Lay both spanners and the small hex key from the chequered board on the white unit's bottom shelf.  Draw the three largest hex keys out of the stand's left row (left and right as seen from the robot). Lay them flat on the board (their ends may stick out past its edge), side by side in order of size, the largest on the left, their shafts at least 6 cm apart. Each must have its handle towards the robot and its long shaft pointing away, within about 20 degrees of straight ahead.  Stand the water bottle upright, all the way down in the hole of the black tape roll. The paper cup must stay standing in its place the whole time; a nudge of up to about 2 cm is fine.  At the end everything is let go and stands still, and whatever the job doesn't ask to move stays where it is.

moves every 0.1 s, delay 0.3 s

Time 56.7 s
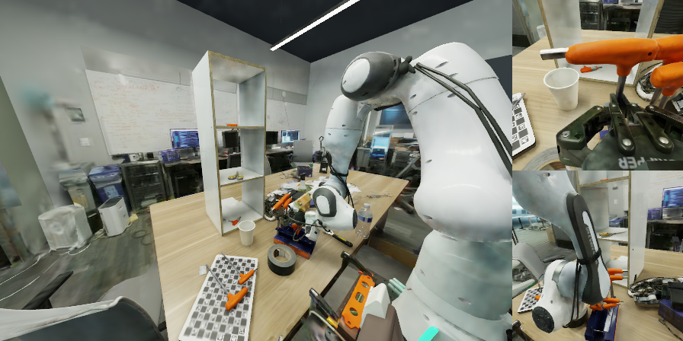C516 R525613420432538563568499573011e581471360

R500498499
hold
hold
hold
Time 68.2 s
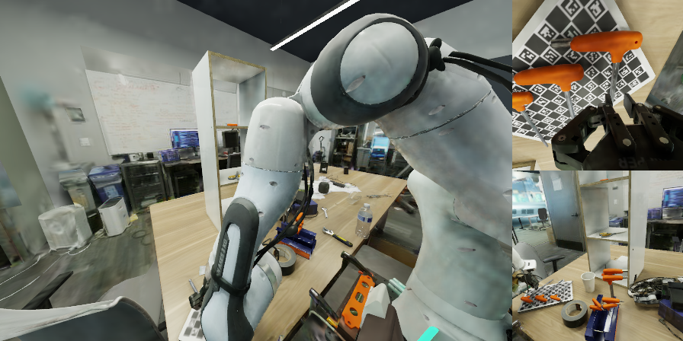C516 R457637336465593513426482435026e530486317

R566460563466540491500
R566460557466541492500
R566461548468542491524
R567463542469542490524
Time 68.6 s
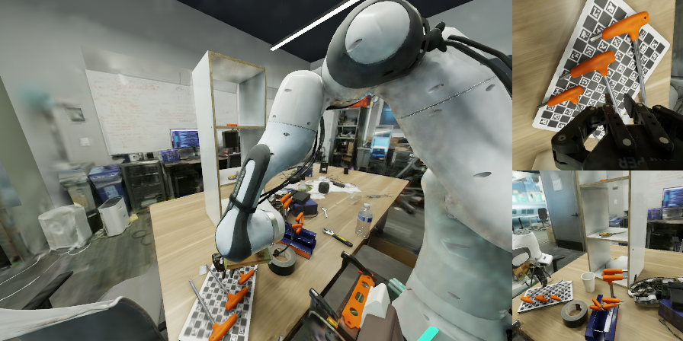C516 R473627354476597497408476469026e545473331

R571466536471542488522
R574468533472542487513
R578472525475540485500
R583475518478537483500
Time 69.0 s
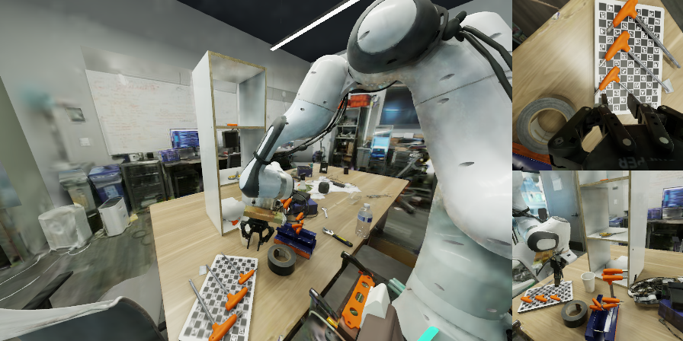C516 R497616372481595474403485517042e562464338

R587481508482534480500
R590485500486531478500
R590494504489533474500
R589500511492535471500
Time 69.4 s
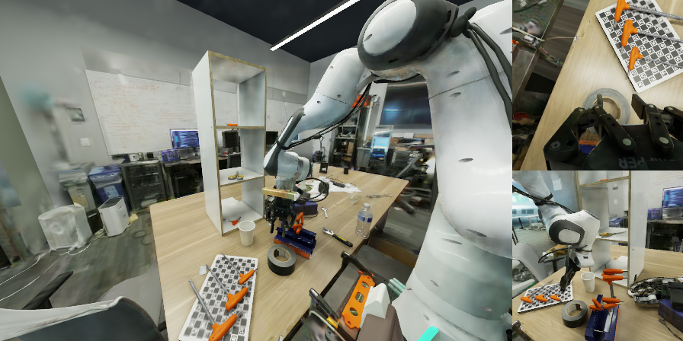C516 R523608380481588457418510556051e573460339

R584508525495538468500
R579515536497540466500
R572522547499541465500
R568529555499540464500e488529547
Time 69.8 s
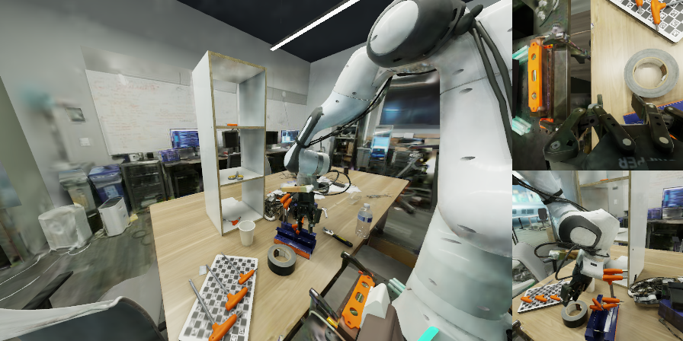C516 R551606382489587452448537577051e580458339

R563536565500540463500e480540557
R561541570500540462500
R558544574500539461500
R556547576500539461500
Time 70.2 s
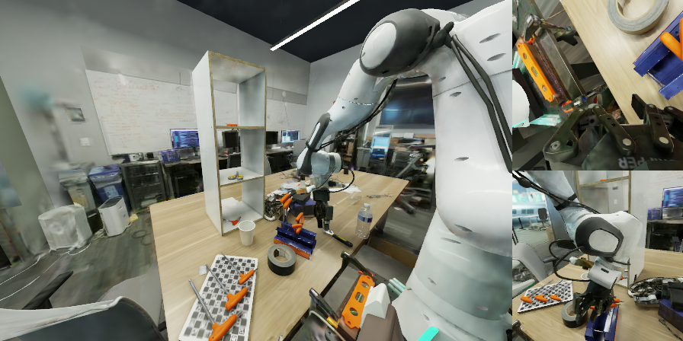C516 R574609392498589454500546589051e581460345

R552548577501537462500
R550549577501535462500
R542546569501530467500
R534543562501525472500
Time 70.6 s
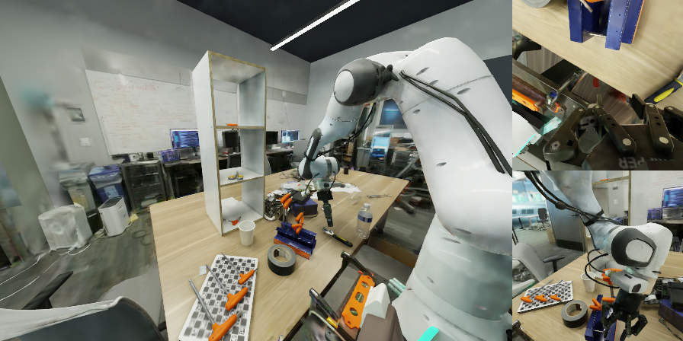C516 R592618409511587453553536577051e575472359

R522537548501518480500
R513531537500513487500
R504523526500507493500
R499518518500504497500
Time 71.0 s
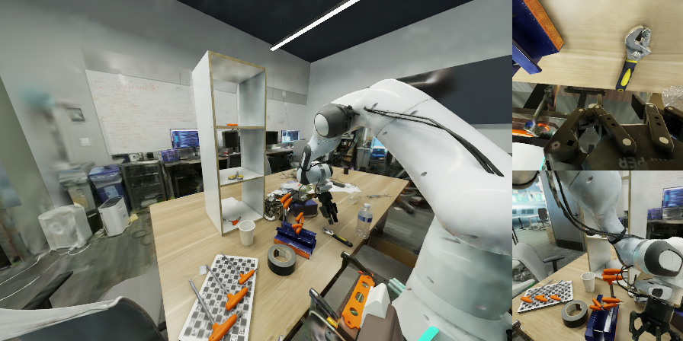C516 R605626425523583449582511556051e570490372

R497514513
R495513510
R496512509
R496513509
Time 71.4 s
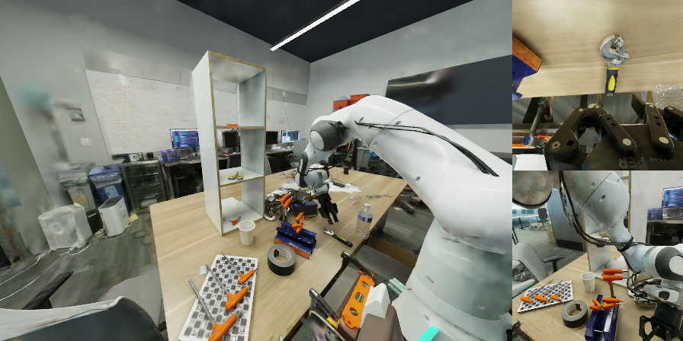C516 R608630431527580447587503549051e569499376

R497512508
R498510506
R497506504
R497502503
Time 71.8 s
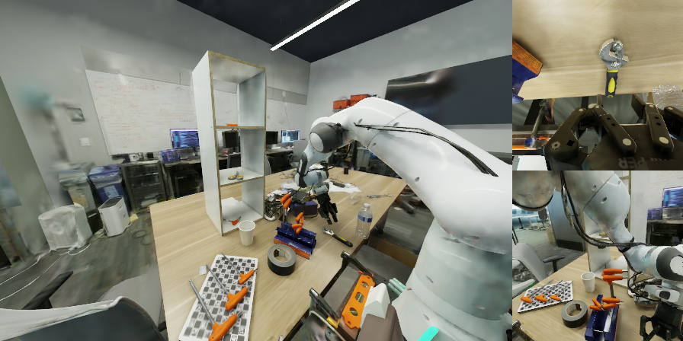C516 R608631432527580447588503548051e569501377

R497499501
R498497500
R499497499
R500498498
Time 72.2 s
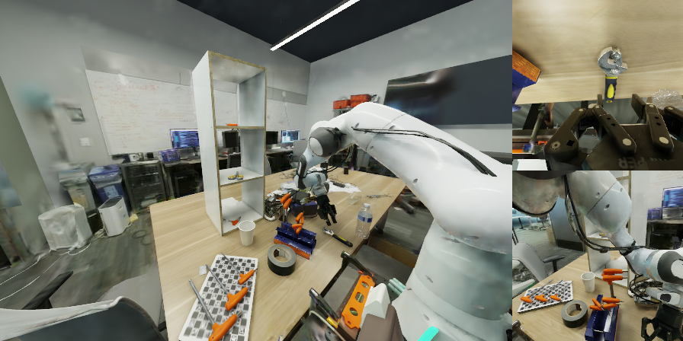C516 R608634433527580447588503548051e569504378

R499498498
R499498498
R499498498
R499498498
R500498498
R500498498
R502503494500499501500
R504508489
R508518482500497500500
R511526478501496500500
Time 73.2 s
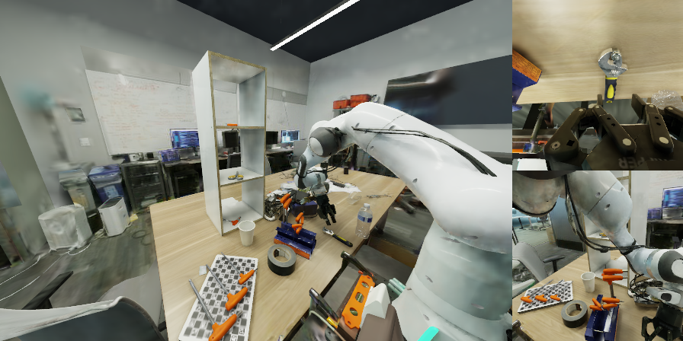C516 R607633434526580447587503548051e569504378

R512532480502496500500
R512533483502497499500
R511530489502497499500
R510528495503498499500
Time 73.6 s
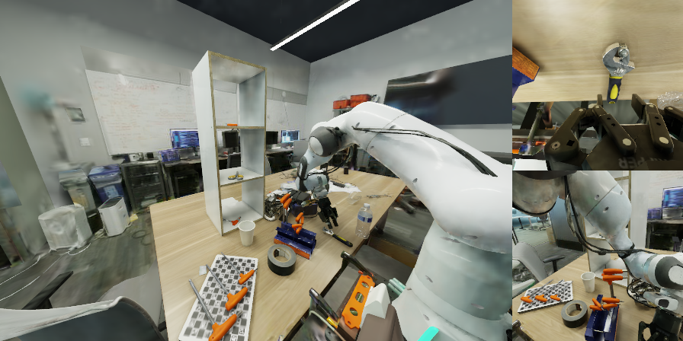C516 R609637428526580446587505549051e569504378

R509523499503498498500
R508519501503498498500
R507515503503499499500
R507512504503499499500
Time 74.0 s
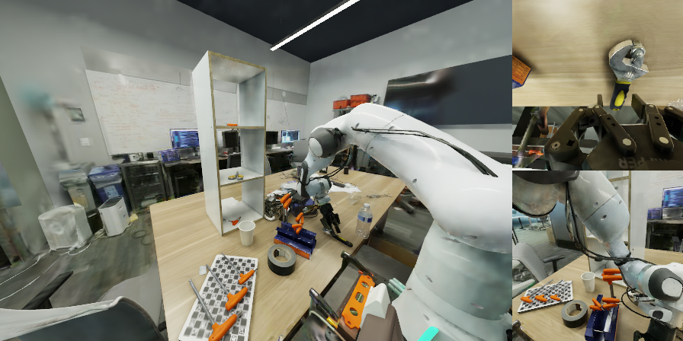C516 R610644423526580446586506551051e569505379

R507511505503499499500
R507510505502499499500
R506510504502499499500
R506510504502499499500
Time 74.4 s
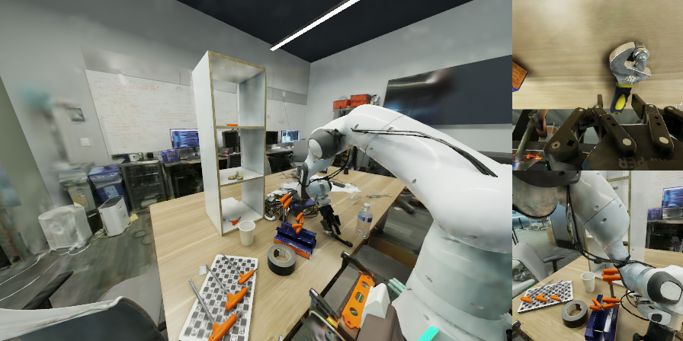C516 R610645423526580446586506551051e569506379

R505510504
R504507503
R503504502
R502501503
R501499503
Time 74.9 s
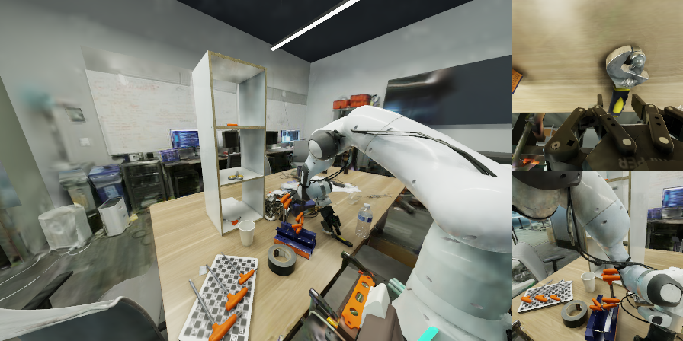C516 R611647423527581447586505551051e569507379

R500498503
R500498502
hold
hold
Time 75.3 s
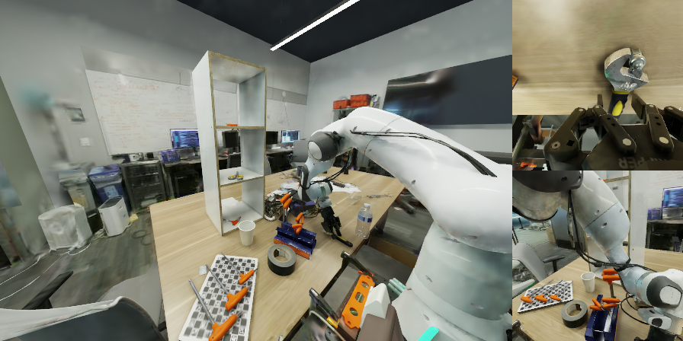C516 R612648424527581448586504551051e569508379

hold
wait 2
R500499499500500499460
R500500499500500499460
R500499499500500499460
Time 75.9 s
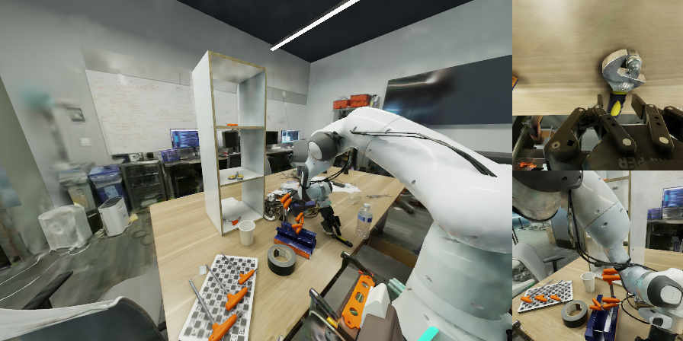C516 R612648424527581448586504552051e569508379

R500499499500500500461
R500499499500500500471
R500499499500500500475
R500499499500500500475
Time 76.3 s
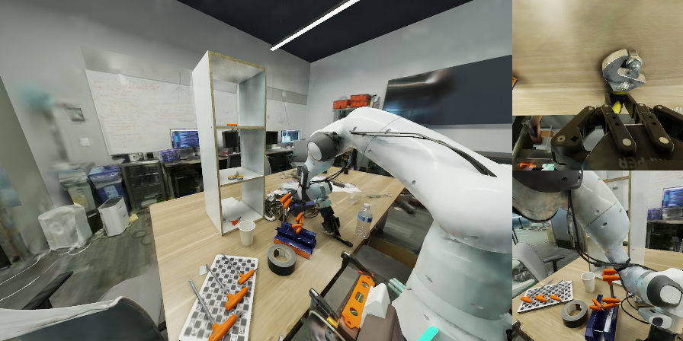C516 R612648424528581448585504552027e568508379

R500499499500500500475
R500492499
R500484499
R495464503501497502490
R489445505503495505490
R473427511507487514490
R459415515512480522490
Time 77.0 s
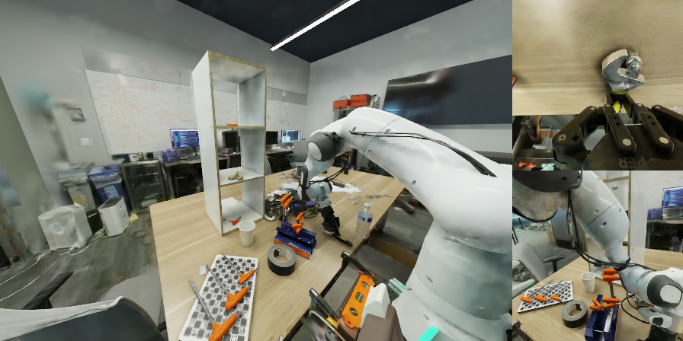C516 R612647425529581449585503552025e568506379

R449410518516474528490
R445409517518471531490
R443411515519469532490
R441414515520468533490
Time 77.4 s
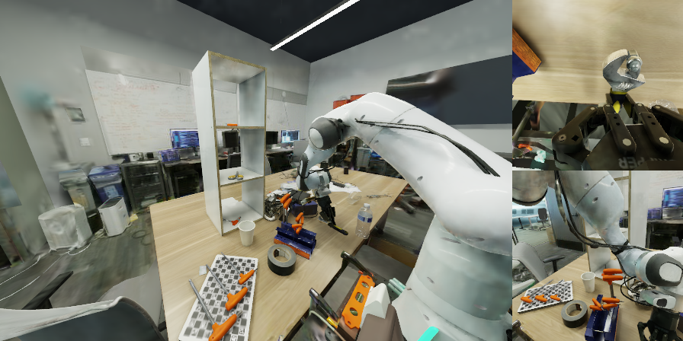C516 R606632433525588459577508564025e568494373

R438417516521467533490
R438419517522467532490
R437422517524466530490
R435424517525465528490
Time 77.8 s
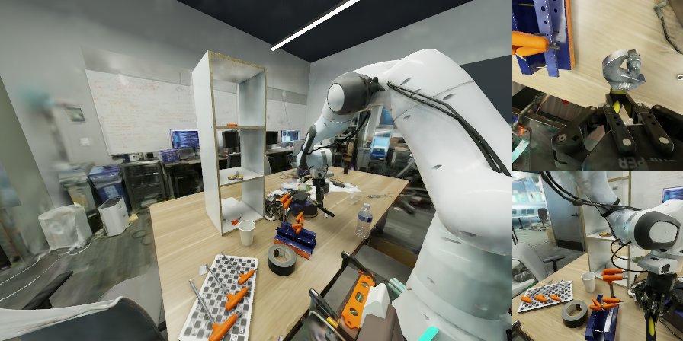C516 R589607442506598480549515586025e575472359

R431429514526464525490
R428433512527463523490
R424444507529463518490
R422454502531464513490
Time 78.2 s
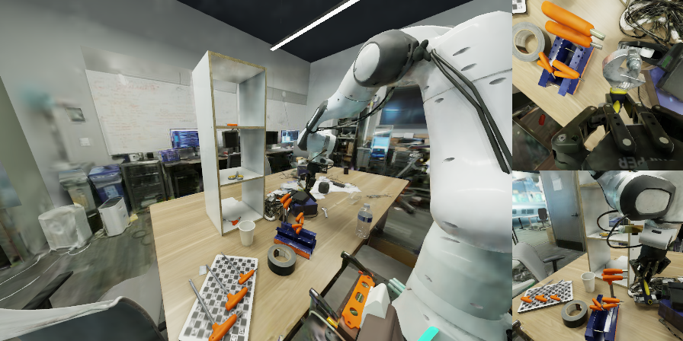C516 R568586449478597498512505599025e584461348

R421475492532467504490
R421491483533470497490
R426513473533476490490
R431527468532480485490
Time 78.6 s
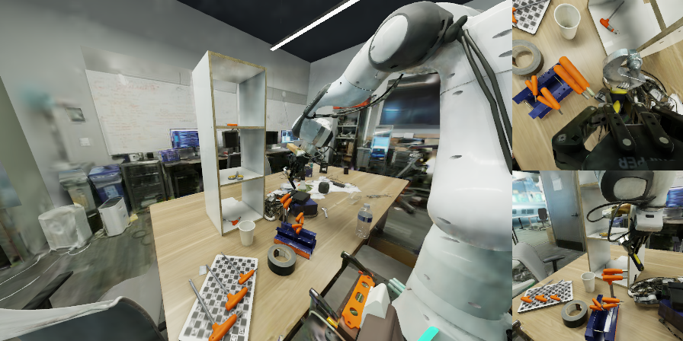C516 R543570453457589512475475594025e585457341

R438542473532479480490
R442552483533477477490
R449559501531474477490
R454562515528472477490
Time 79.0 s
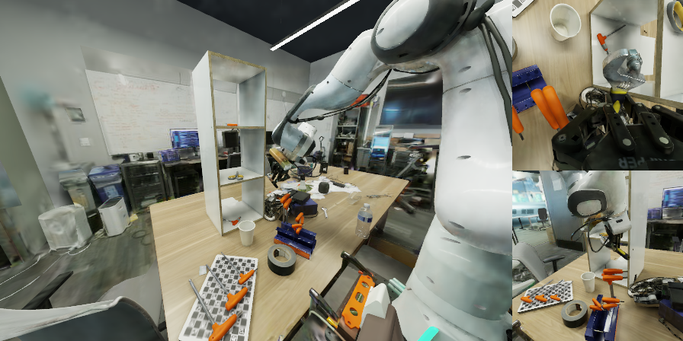C516 R518575446459586529449452571025e578458339

R459562532526469477490
R459559544525468478490
R460559554523465478490
R460560560523463478490
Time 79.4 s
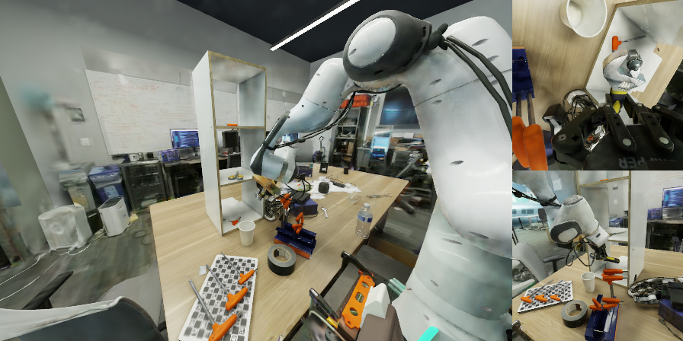C516 R503593441469585543422451539025e564467345

R462558563521463478490
R464556565520463479490
R467549560517467482490
R469543555514470484490
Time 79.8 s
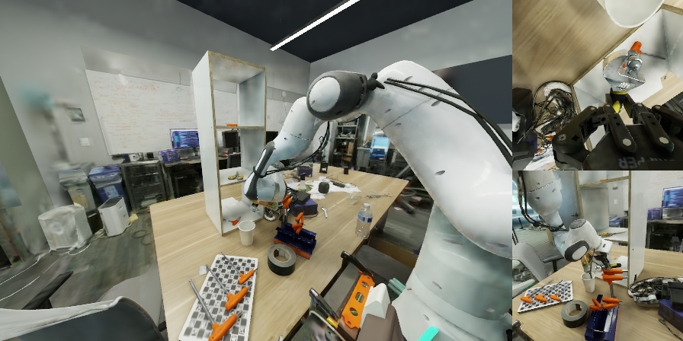C516 R494613451472583548405469499025e552485357

R473535548511475487490
R475529544509478489490
R477523540507484493490
R478520537505488495490
